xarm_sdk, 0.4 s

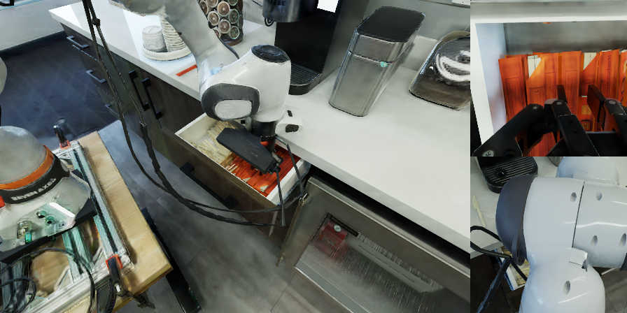R 480 -239 -86, 0 0 -100, -18 98 0, 28. Camera 190 -531 451, 38 53 -76, 80 -60 -2
arm.set_servo_cartesian([480.0, -238.6, -85.9, -179.9, -0.3, -169.5])
arm.set_gripper_position(274)

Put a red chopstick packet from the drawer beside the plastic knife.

arm.set_servo_cartesian([482.0, -239.0, -87.8, -180.1, 0.1, -169.4])
arm.set_gripper_position(280)
